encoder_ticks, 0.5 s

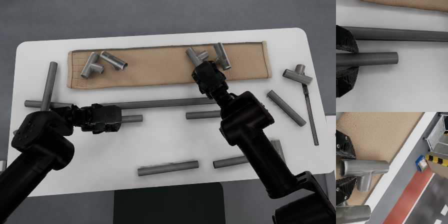R joints -38 -15 40 -71 -11 40 0, 678 -116 36, 77 18 -61, 46 -81 35, 33. L joints -39 50 -54 -96 -2 31 -58, 476 198 22, 14 -38 -91, -99 -6 -13, 27. Camera 318 39 842, 22 -3 -97, -2 -100 3
1613,1873,2500,1243,1924,2499,2044,33,1603,2612,1435,956,2023,2397,1393,27

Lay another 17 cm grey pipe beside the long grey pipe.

1614,1873,2500,1243,1925,2495,2044,52,1601,2608,1432,959,2020,2393,1390,39
